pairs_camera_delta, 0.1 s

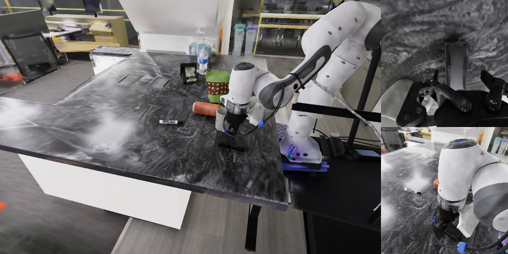R 184 66 910, -1 81 59, -38 54 -75, 89. Camera 622, 0 -81 -59

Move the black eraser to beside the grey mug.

position x=+1 y=-50 z=-35 rotation rx=+0.0 ry=+0.1 rz=-0.5 grip=-1
